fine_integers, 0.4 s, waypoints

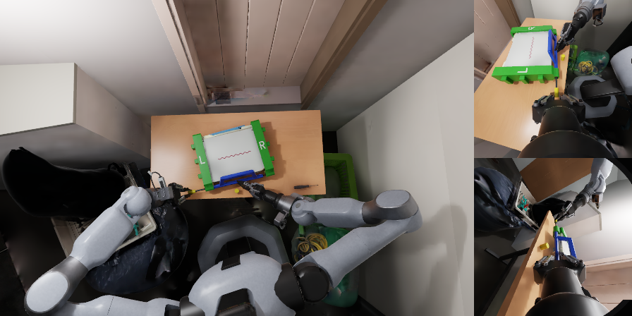R 358 -108 45, 67 69 -27, 41 -3 91, 14. L 381 95 50, -4 -51 -86, -100 7 0, 14. Camera 284 -81 1363, 13 -4 -99, -31 -95 0
35780,-10813,4506,11948,19798,17048,1393,38140,9451,5028,18408,-19790,5034,1394

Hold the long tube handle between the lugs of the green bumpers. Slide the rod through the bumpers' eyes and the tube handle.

35822,-10803,4486,11949,19821,17042,2515,38070,9419,5023,18370,-19802,5012,0
